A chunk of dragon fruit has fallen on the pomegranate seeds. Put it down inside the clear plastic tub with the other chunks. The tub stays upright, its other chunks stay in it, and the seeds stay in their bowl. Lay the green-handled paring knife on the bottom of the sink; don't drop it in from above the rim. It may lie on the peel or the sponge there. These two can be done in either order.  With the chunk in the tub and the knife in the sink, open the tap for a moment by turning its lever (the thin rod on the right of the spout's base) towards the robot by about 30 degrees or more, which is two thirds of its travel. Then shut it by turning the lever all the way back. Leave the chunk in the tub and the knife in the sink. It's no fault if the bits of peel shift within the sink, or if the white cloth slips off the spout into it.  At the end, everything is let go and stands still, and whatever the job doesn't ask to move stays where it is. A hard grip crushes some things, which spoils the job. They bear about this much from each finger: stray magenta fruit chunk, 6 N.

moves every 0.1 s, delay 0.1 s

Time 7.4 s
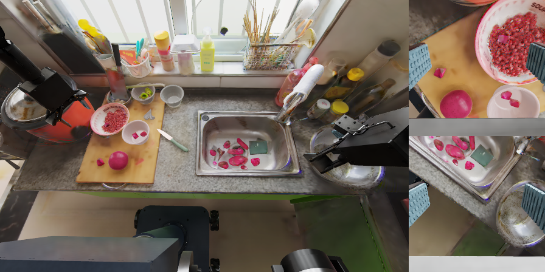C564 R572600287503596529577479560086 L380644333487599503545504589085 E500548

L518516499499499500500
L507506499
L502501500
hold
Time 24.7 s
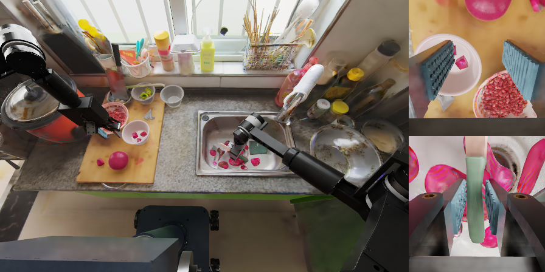C564 R543720323514598516558479579020 L407650318500600500400500491048 E500548

hold
R501505502
R501510502
R501511502
R501511502
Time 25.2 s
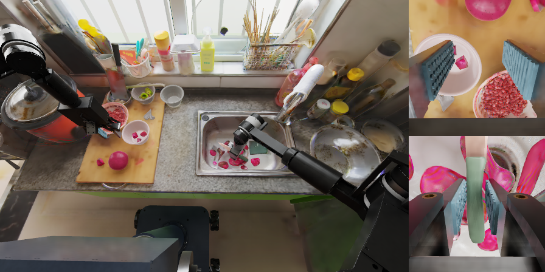C564 R543722324514598516558479579020 L407650318500600500400500491048 E500548

R501510502
R501508501
R500504500500501501514
R500501500500501501512
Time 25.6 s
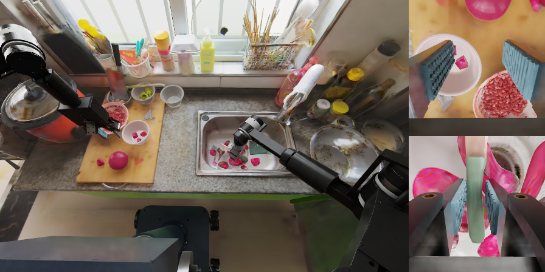C564 R544726325514598516558479579020 L407650318500600500400500491048 E500548

R499500500500500500510
hold
R498485497500501500500
R496470495500503501500
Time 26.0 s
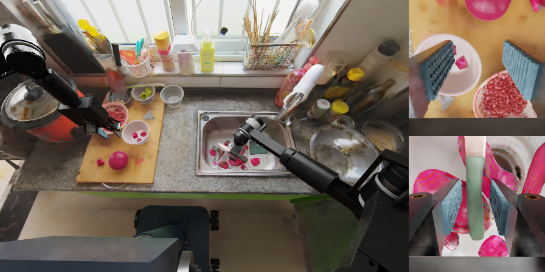C564 R543724324514598516559479578029 L407650318500600500400500491048 E500548

R496458493501508503500
R496452491502513504500
R497450490502515505500
R497451490502515505500
